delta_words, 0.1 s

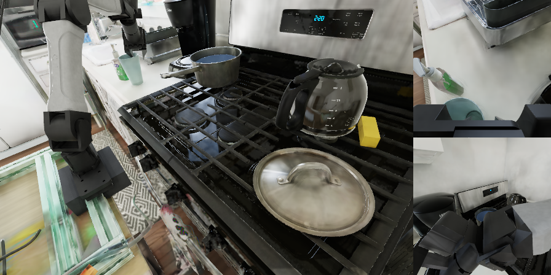R -337 239 926, -24 68 70, 97 13 21, 40. Camera 352, -8 62 78, 99 12 0

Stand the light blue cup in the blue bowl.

R right 1 down 1 tipaway 0 open 1
